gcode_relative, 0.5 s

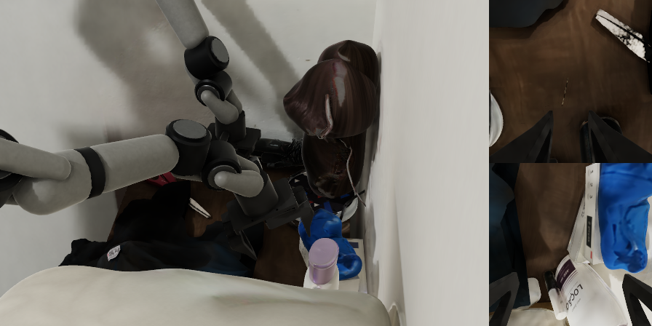R 540 -68 139, 34 13 -93, 88 30 36, 89. L 426 206 58, 3 -1 -100, -98 17 -3, 30. Camera 597 -948 934, -10 80 -59, 99 13 0

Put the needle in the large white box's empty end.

T2 G91 G1 X2.5 Y-1.1 Z-5.1 A0.0 B0.0 C0.0 S30.6
